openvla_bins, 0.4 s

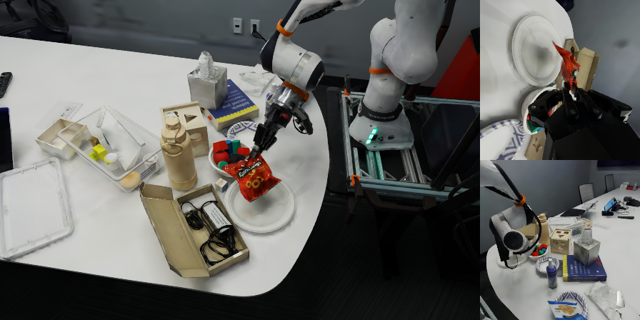R 45 -16 978, -52 85 -2, -34 -23 -91, 16. Camera 857, 0 -67 -74

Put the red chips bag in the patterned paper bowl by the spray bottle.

128 128 128 128 128 128 46
